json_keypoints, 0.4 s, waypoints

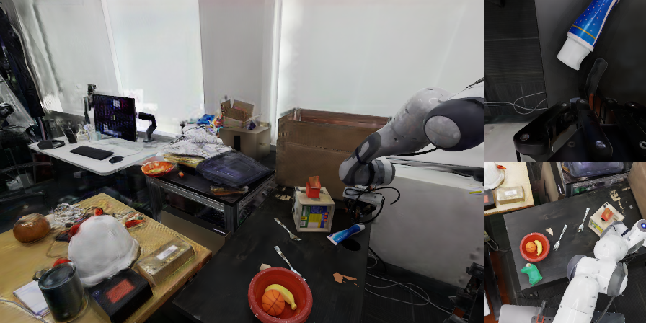R 581 -382 25, -1 -3 -100, 96 29 -2, 15. Camera 249 563 653, 70 -60 -38, -65 -76 0
{"arm": {"points": [582.3, -378.3, 144.9, 563.7, -387.0, 25.3, 597.6, -377.0, 24.5]}}

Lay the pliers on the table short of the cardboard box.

{"arm": {"points": [588.2, -384.3, 140.7, 578.1, -387.4, 20.8, 597.4, -382.1, 20.7]}}
